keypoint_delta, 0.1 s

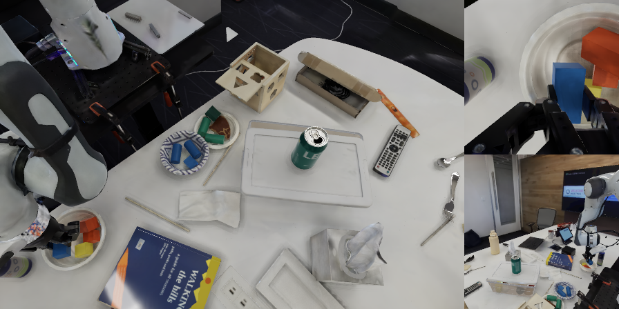R -413 647 82, -16 98 -8, 94 18 31, 30. Camera 728, 1 89 45, 100 -1 0

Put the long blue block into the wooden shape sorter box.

R502470506529507517474496499
